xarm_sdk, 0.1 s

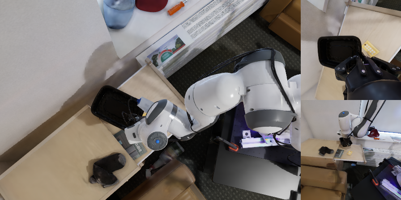R 567 110 75, 28 -26 -92, -92 19 -33, 11. Camera 484 232 1409, 4 -16 -99, -97 -23 0
arm.set_servo_cartesian([567.4, 109.7, 74.5, -160.2, -10.9, -105.8])
arm.set_gripper_position(113)

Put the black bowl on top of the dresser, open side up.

arm.set_servo_cartesian([615.0, 131.5, 91.6, -160.9, -10.8, -89.8])
arm.set_gripper_position(0)
